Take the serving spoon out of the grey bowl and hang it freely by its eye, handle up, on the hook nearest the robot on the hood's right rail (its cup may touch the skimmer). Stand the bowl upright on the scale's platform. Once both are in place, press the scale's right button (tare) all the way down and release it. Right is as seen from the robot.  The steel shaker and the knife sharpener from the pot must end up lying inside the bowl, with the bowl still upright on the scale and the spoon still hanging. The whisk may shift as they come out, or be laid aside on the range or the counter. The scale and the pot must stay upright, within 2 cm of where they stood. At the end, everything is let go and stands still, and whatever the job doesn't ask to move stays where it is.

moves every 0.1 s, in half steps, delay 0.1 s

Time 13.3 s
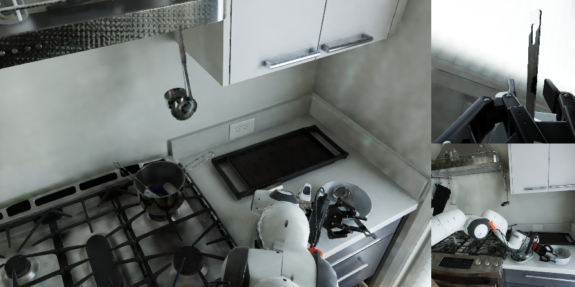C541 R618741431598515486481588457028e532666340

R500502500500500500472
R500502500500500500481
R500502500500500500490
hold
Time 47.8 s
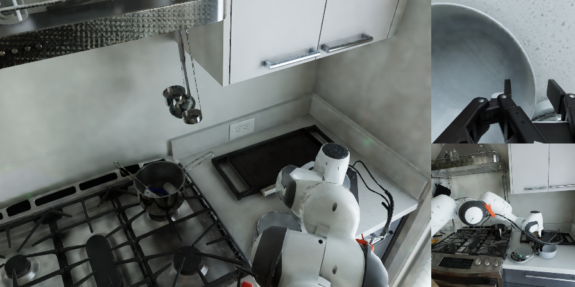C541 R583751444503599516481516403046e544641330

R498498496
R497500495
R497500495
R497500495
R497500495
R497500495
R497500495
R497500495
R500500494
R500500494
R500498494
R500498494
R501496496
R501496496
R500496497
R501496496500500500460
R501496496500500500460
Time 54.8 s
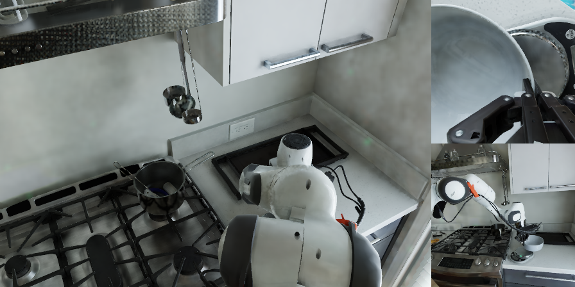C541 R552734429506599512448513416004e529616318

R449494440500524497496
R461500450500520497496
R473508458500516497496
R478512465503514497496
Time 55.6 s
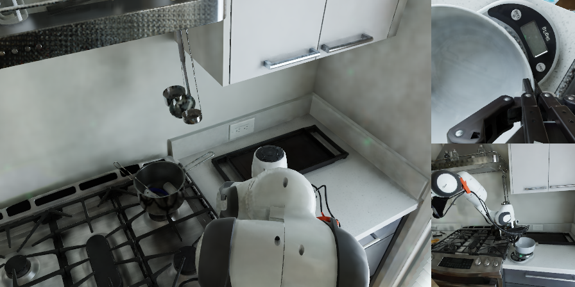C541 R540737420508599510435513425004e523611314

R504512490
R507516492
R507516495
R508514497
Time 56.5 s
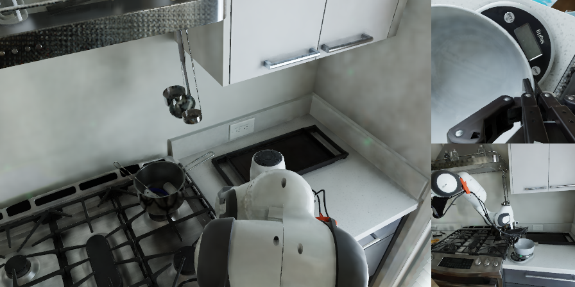C541 R540739419508599509435512425004e523611314

R504508501
R503508500
R502506501
hold
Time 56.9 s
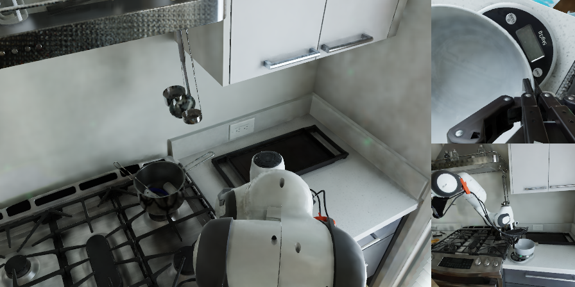C541 R540740419509599510435514426004e523611315

hold
hold
R500502500500500500520
R500502500500500500520
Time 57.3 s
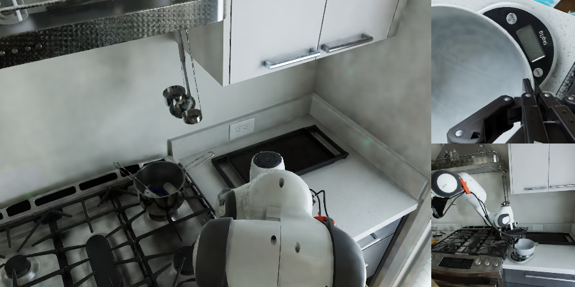C541 R540740419509599510435514426004e523611315

R500502500500500500519
R498502499500500500511
hold
hold
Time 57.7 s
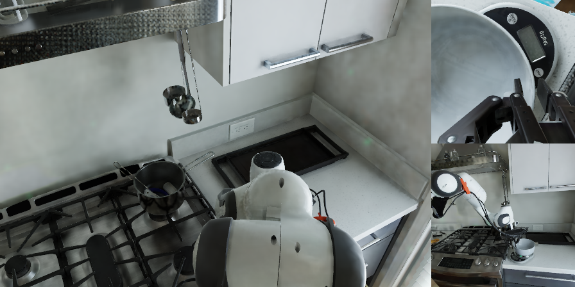C541 R541740419510599510435514426024e522611315

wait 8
R498470496
R495442493
R504428474509504508500
R509420453517508517500
R519442429525510527500
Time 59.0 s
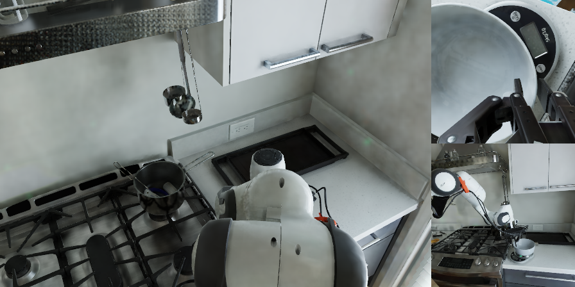C541 R541734419508599514433516428024e523608311

R528464416531510532500
R535484411534508532500
R536496415535508530500
R540508429535508527500
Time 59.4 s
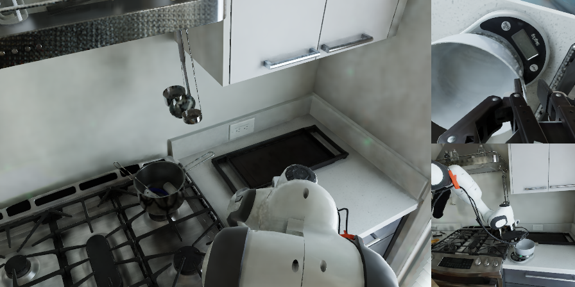C541 R545731411495596528425515435024e527602303

R547516443536508526500
R555528473531506522500
R560540501528504519500
R556548527525502517500
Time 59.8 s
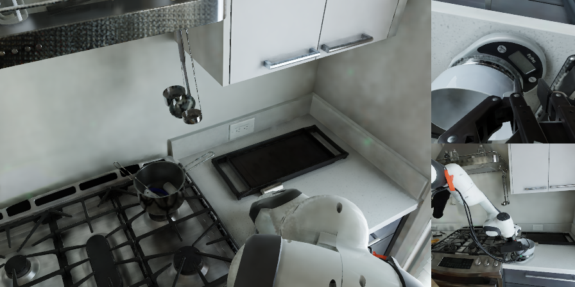C541 R553735402485589544419514443024e535602298

R540554548521500515500
R525552563518498513500
R513544567516498509500
R506532563515500507500
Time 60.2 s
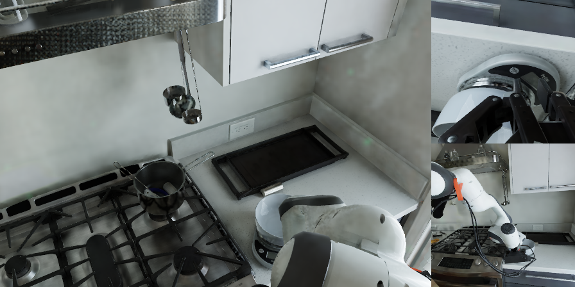C541 R560745403480584550418513445024e547608301

R501522557512500505500
R499514550510498504500
R498508546510498504500
R497506543509498502500
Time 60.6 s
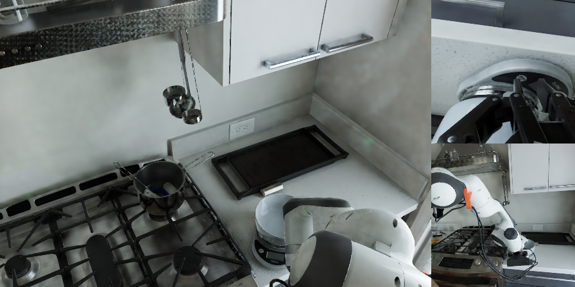C541 R560749407479583551417512446024e552613304

R497506540509498502500
R496506539507498501500
R496506539507498501500
R497502534507498501500
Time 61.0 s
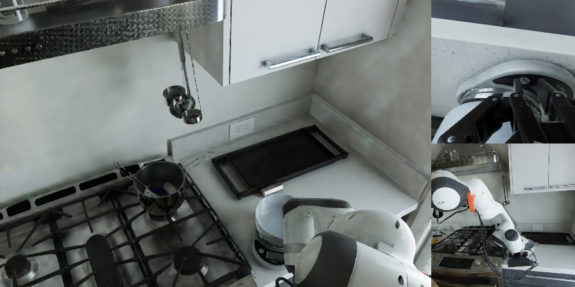C541 R559752409479583551417512446024e554616305

R499498531507498501500
R502494528507498501500
R502492525508498499500
R502490525508498499500
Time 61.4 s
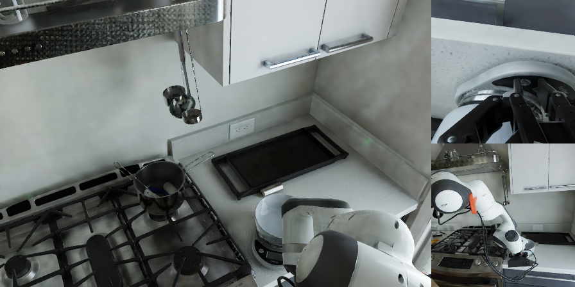C541 R559753410479583552417512446024e555617306

R500490524507498501500
R503490521506498502500
R504494514
R499496507
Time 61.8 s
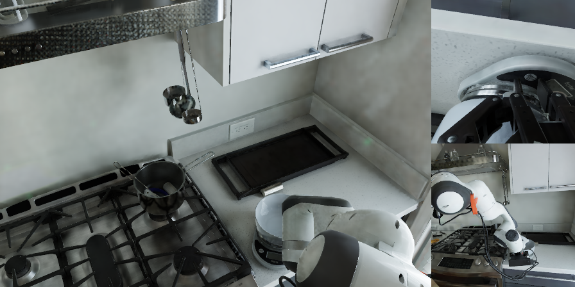C541 R559752412479582553417514446024e555618307

R496498502
R496500499
R494498498
R496498499
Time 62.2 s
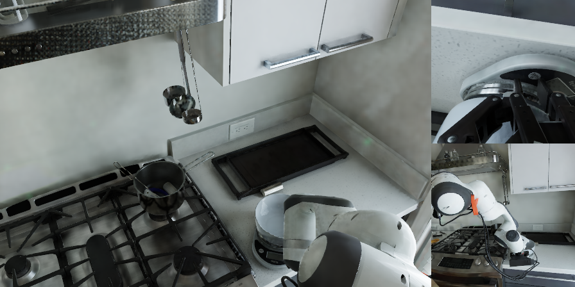C541 R559752413478581554417514446024e556618307

hold
hold
hold
hold
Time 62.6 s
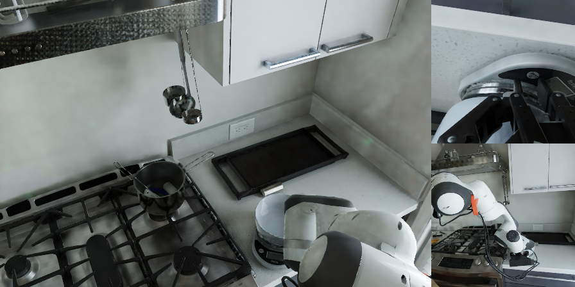C541 R559752413478581554417513445024e556618307

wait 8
R498506499500500500476
R494512500500500500476
R494514500500500500478
R494520500500500500488
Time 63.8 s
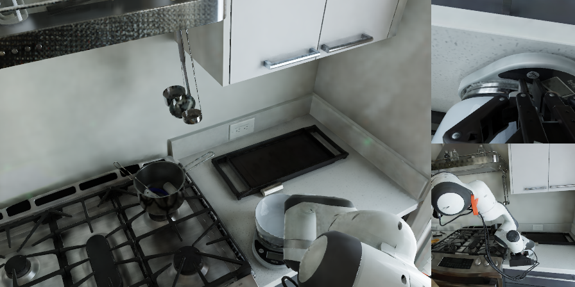C541 R559752413478581554417513445003e556618307

R494526500
R494530500
R496532502
R499534504
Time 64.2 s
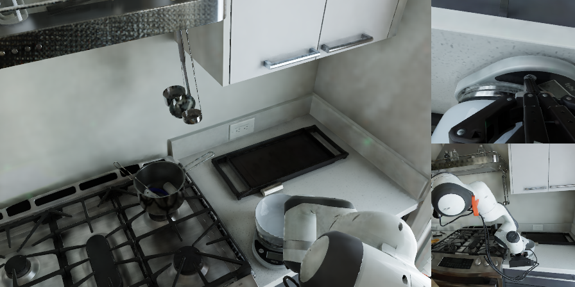C541 R558753412477581554418513445000e556619307

R500534506
R502534504
R502534504
R502536501
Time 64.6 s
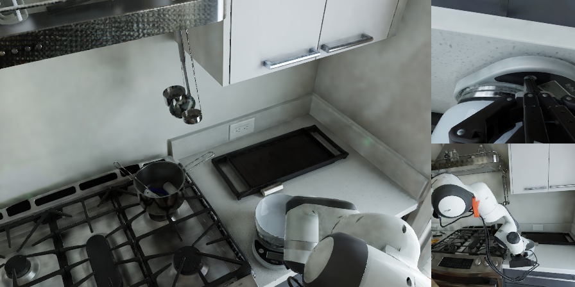C541 R558753413476580554418513444000e558620307

R502534501
R502534501
R502534501
R502534501
R502534501
R502508494498504496522
R505480488498504496522
R511438472498502496520
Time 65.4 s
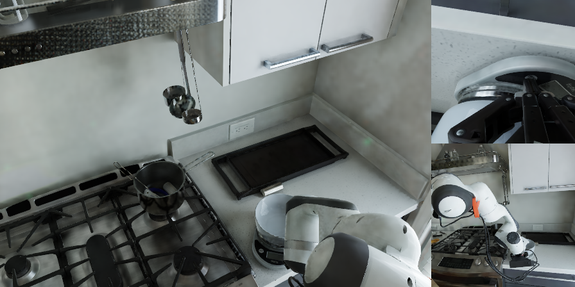C541 R558753413476580554418513445006e557619306

R515400455498502496511
R511366451494496495500
R503344450488490492500
R470348461484484491500
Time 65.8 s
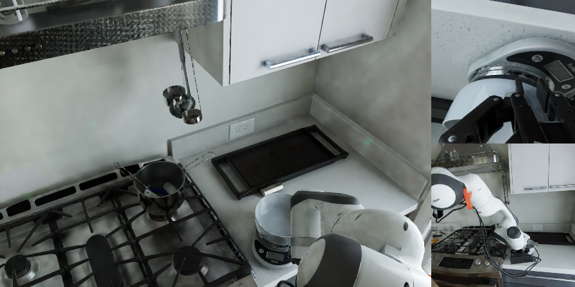C541 R561741412476580555419515443022e552612301

R441360473481482489500
R414402484484486488500
R402440492485490490500
R400470496487492491500
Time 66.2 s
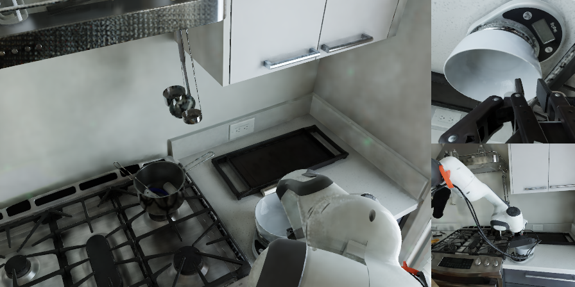C541 R554720412474584548426515435022e537600294

R433492492490496494500
R439498497491498495500
R436498500494498495500
R423496507494498495500
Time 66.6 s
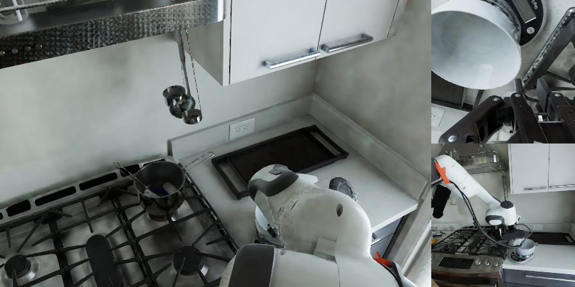C541 R540717413474586543429513431022e530598293

R437494506495500496500
R433492508497500495500
R430490511498498493500
R419490515497498492500
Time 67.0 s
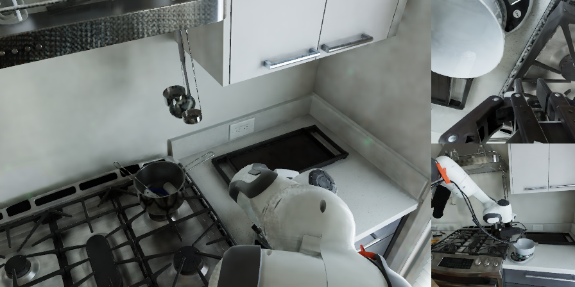C541 R531716414473587541431512428022e527598293

R436492513498500493500
R432490518498500493500
R431488522501500493500
R421486527501498493500
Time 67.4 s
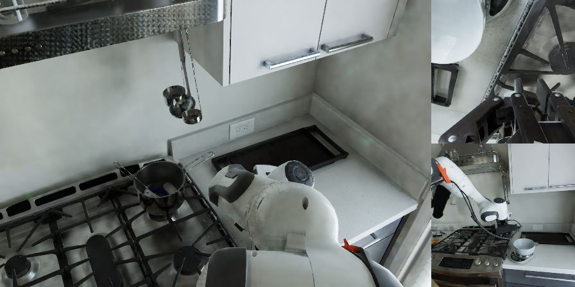C541 R518715415473589537434511426022e524597294

R438486526
R434486530501500496500
R430486532501500496500
R417486534501498496500
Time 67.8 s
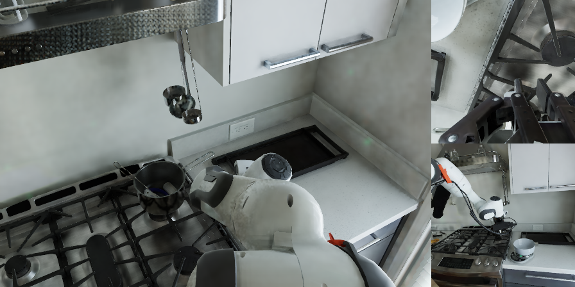C541 R508713417474590535436511424022e522597294

R433492532
R429494534501498498500
R426496537498498499500
R414496539498498499500
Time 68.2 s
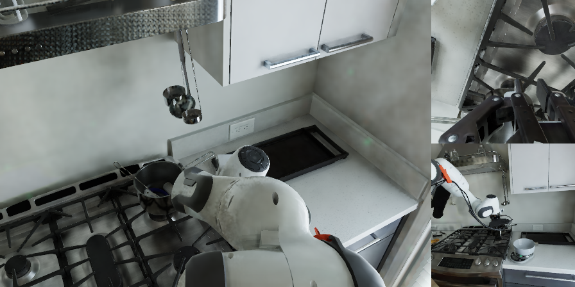C541 R497711419476591534439513422022e519598295

R427500535
R425500538499498502500
R421502543497496500500
R411502548
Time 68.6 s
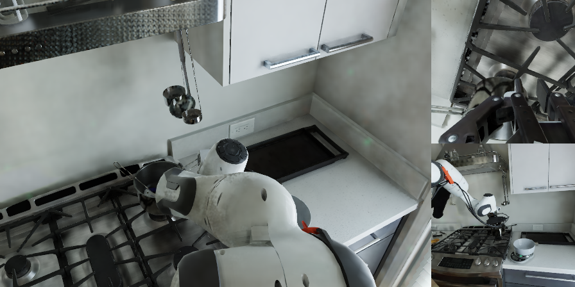C541 R488710421476591533440513421022e518599298

R428504544
R424506548496498502500
R423508552
R412508562497498500500
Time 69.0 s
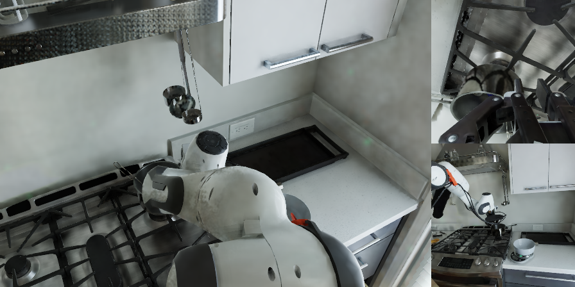C541 R477709426477592530442512419022e516601302

R427510554
R425512559
R425514565499498502500
R418514574
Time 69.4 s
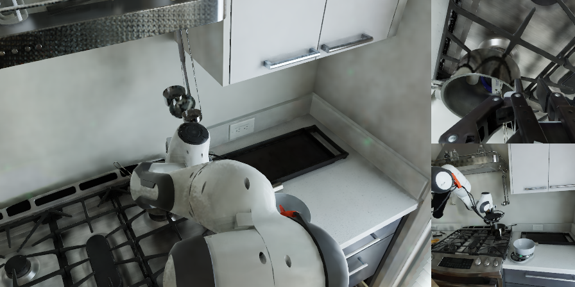C541 R467708431477593530444512418022e514605308

R432516563
R430520569
R432522573
R431522577499502502500
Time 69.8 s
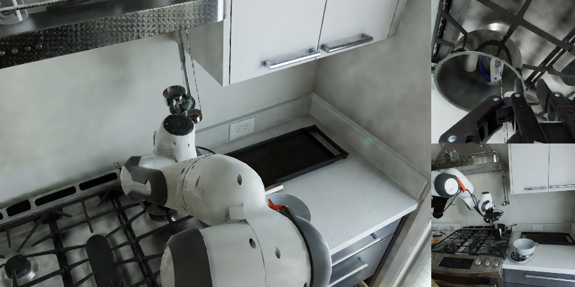C541 R458709438476593529445512417022e512610315

R436520571
R443522567
R451522560
R459522554
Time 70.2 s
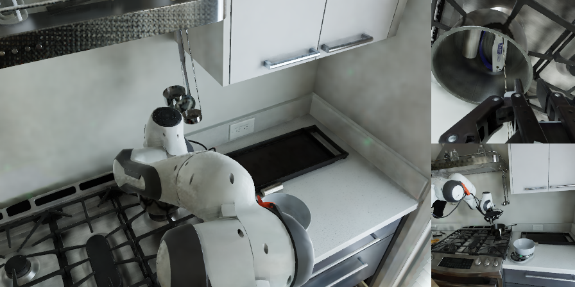C541 R452709444476593528445511417022e510616320

R462522547
R468520541
R469520536
R471520533
